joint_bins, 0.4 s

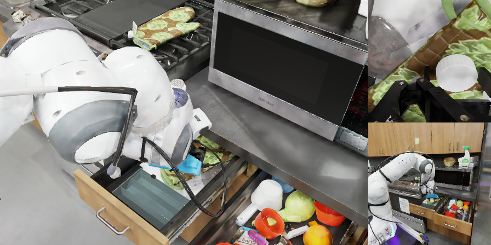R joints -24 58 24 -104 -43 170 -3, 665 63 -99, 26 15 -95, -53 85 -1, 67. Camera 127 -497 746, 52 54 -66, 73 -68 2

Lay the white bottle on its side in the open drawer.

130 127 126 127 134 130 124 195
